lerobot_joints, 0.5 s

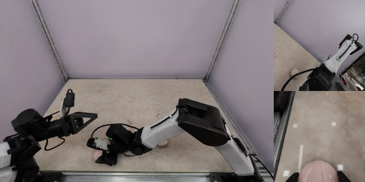R joints 76 132 78 16 -11 -8, 111 168 16, 1 79 -61, 100 -2 -1, 49. L joints -41 37 7 39 32 -46, 142 156 252, 28 -95 12, -74 -14 66, 34. Camera -179 -11 642, 77 1 -64, 1 -100 -1
{"right_j1.pos": 76.0, "right_j2.pos": 132.2, "right_j3.pos": 77.8, "right_j4.pos": 16.0, "right_j5.pos": -10.5, "right_j6.pos": -7.5, "right_grip.pos": 55, "left_j1.pos": -41.2, "left_j2.pos": 37.4, "left_j3.pos": 6.7, "left_j4.pos": 39.2, "left_j5.pos": 31.8, "left_j6.pos": -46.0, "left_grip.pos": 38}

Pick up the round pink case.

{"right_j1.pos": 78.4, "right_j2.pos": 121.0, "right_j3.pos": 70.4, "right_j4.pos": 12.3, "right_j5.pos": -8.2, "right_j6.pos": -6.8, "right_grip.pos": 48, "left_j1.pos": -41.2, "left_j2.pos": 37.4, "left_j3.pos": 6.7, "left_j4.pos": 39.2, "left_j5.pos": 31.8, "left_j6.pos": -46.0, "left_grip.pos": 43}
